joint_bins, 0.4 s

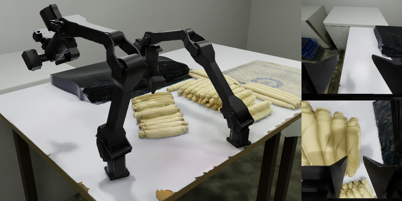R joints 20 131 119 -72 3 -67, 442 -78 77, 10 -1 -99, 99 -5 10, 40. L joints 24 70 73 -44 0 0, 323 371 277, 70 30 -65, 40 -92 1, 86. Camera -811 461 604, 85 -36 -39, -39 -92 0

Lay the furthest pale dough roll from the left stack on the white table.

128 126 124 132 128 128 120 128 128 128 128 128 128 255
